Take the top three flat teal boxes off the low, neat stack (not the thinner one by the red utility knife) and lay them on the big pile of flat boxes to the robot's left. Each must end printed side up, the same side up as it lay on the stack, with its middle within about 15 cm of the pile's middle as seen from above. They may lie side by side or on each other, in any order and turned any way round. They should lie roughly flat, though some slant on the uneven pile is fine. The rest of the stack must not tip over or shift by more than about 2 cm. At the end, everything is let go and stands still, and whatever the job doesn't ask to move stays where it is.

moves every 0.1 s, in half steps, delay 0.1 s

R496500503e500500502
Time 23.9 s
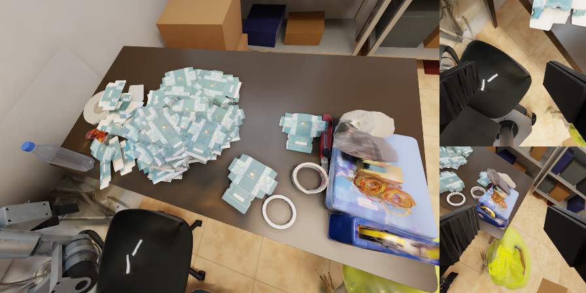C566 R585542200508564576593468518072e620547161 L352623254503598520588488546072e389606233

R490500510498496500500e499498504
R479500522496490499500e497500509
R469504532493486497500e495498515
R458506540493482497500e493500519
R448510550492478499500e492502522
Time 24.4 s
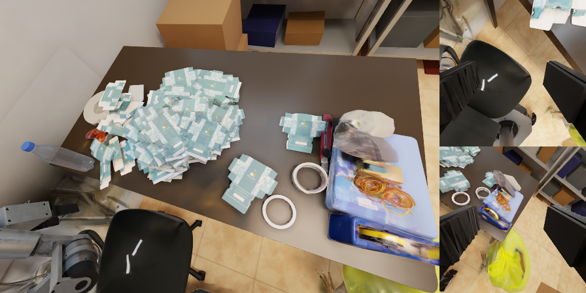C566 R578542207501567575590467528072e619547164 L352623254503598520588488546072e389606233

R441514557490476500500e490502526
R434520562490474500500e489504532
R427526568490472502500e488508535
R421534571489470504500e486512537
R419542571489472504500e486516537
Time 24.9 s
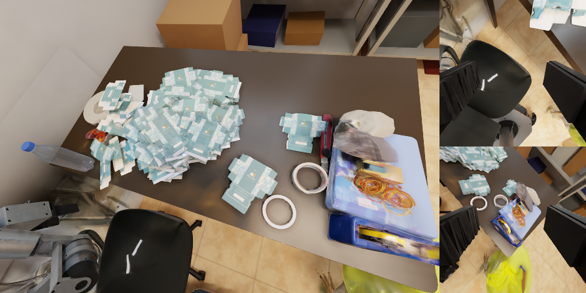C566 R559547225481572567579471553072e616549172 L352623254503598520588488546072e389606233

R417554573487472506500e484520537
R417560573489472508500e484526537
R417568573490474510500e484530537
R421576569490476510500e484534535
R424580566490480512500e485538531
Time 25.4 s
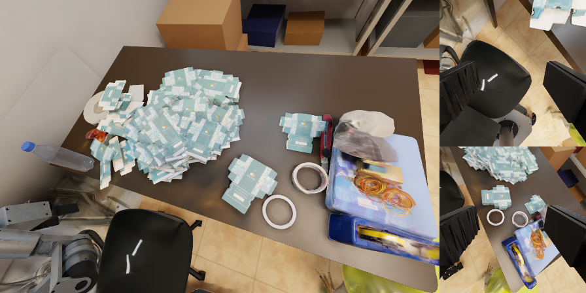C566 R536562245459574554564481574072e612556182 L352623254503598520588488546072e389606233

R430588565490482514500e485542529
R440594561492486514500e488546524
R446600554492488512500e489548518
R452602549494490511500e489548516
R461606543494494511500e492550510
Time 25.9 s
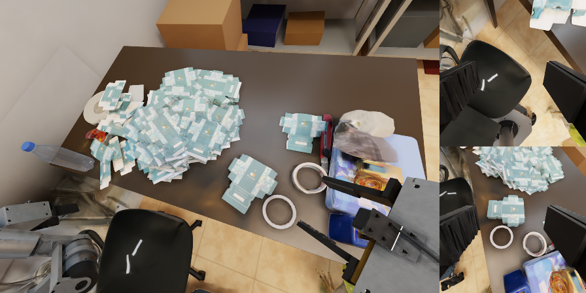C566 R520586262443570544555492583072e609568187 L352623254503598520588488546072e389606233

R470604538496498511500e493548505
R479600532495500509500e494546501
R484602525495500507500e494542499
R489588520497500507500e495536497
R495580515e497532496
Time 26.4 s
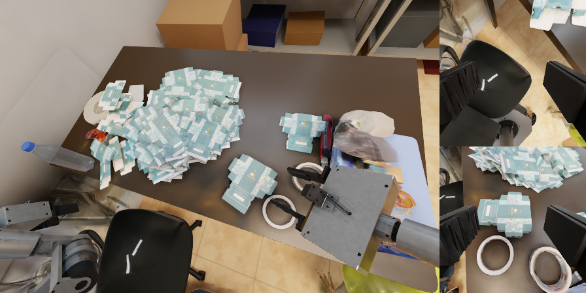C566 R514611271437565542554497584072e608579188 L352623254503598520588488546072e389606233

R498570511498504502500e497528496
R499556508e499524494
R498544502e497516496
R500524502e500508498
R500508500e500502498
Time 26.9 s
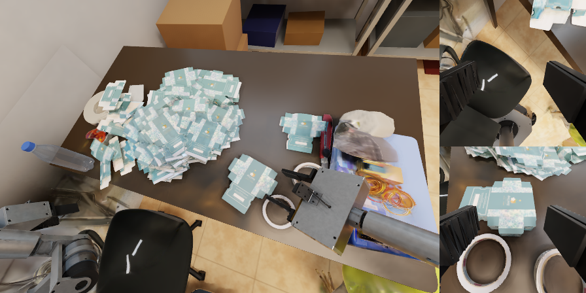C566 R514623273437565543555498584072e607584187 L352623254503598520588488546072e389606233

hold
hold
hold
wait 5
R494508501501500506500
R490516504504500511500
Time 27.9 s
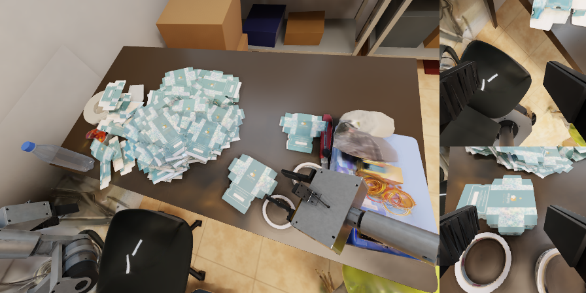C566 R513623274435562544555499583072e607585187 L352623254503598520588488546072e389606233

R490518504504502510500
R492518503503502508500
R494514501503500508500
R498516500501500506500
R498514500501500504500
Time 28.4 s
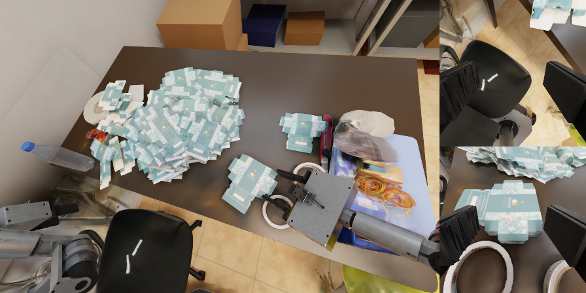C566 R511628274431556545555501583072e608588185 L352623254503598520588488546072e389606233

R498512500503500504500
R498510500503500504500
R498510500501500504500
R498510500
R498510500501500504500
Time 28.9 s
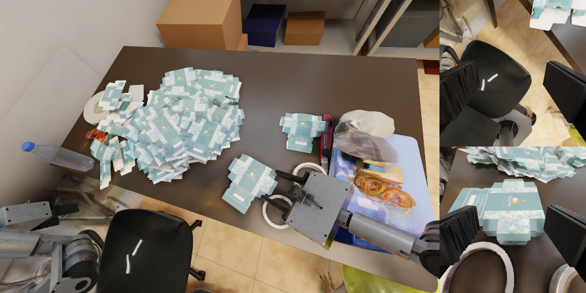C566 R511631275429553546555501583072e608590184 L352623254503598520588488546072e389606233

R498504500
R500506500
R500506500
R500506500
R500506500
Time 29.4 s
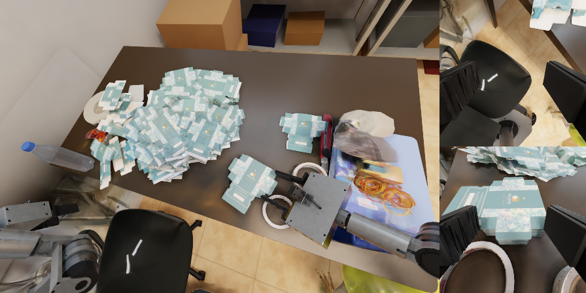C566 R511632275429552547555502583072e608591183 L352623254503598520588488546072e389606233

R500504500
R500504500
R498504500
R500506500
R500506500
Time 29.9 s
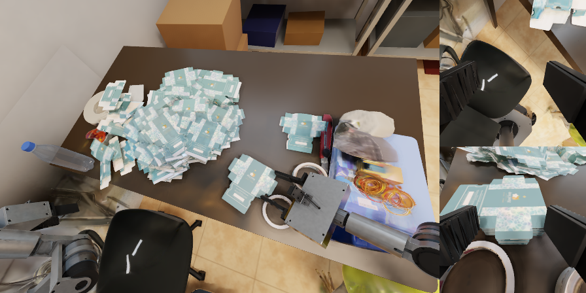C566 R510633275428552547555502583072e608591183 L352623254503598520588488546072e389606233

R500504500
R500504500
R500506500
hold
hold
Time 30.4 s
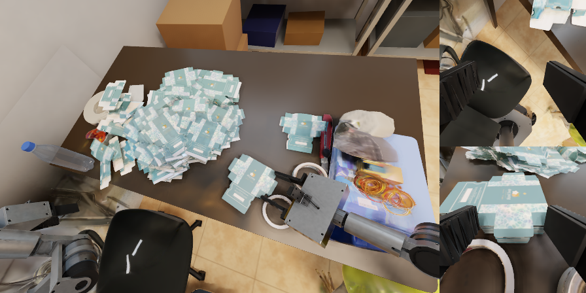C566 R510635275428552547555502583072e608592183 L352623254503598520588488546072e389606233

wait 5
R500502500
R500504500
R500504500
R500504502
R500504502
R500504502
